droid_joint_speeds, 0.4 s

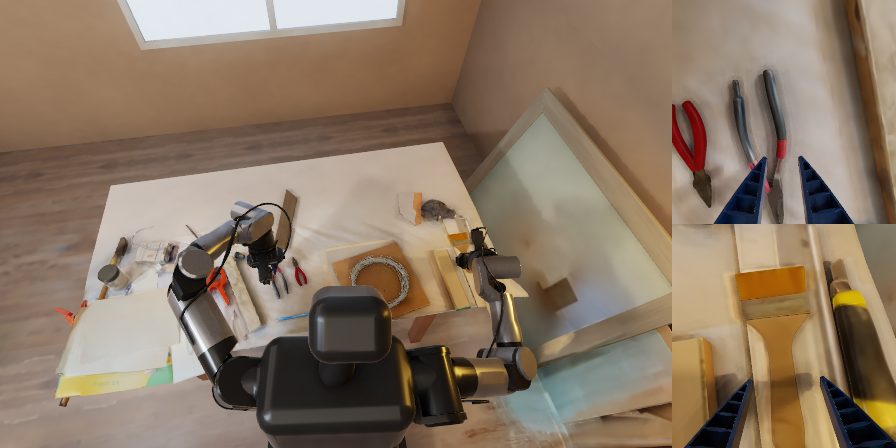R joints -14 -59 -11 -93 130 -69 89, 466 -496 26, 58 -8 -81, -1 -99 10, 56. L joints -102 59 -100 -74 -60 -79 47, 413 229 61, -20 -4 -98, -22 98 0, 25. Camera -154 -12 1177, 57 0 -82, -2 -100 -2

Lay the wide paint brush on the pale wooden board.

[0.01, 0.01, 0.01, 0.00, 0.01, 0.02, 0.00, 0.44, 0.00, 0.00, 0.00, 0.00, 0.00, 0.00, 0.00, 0.74]
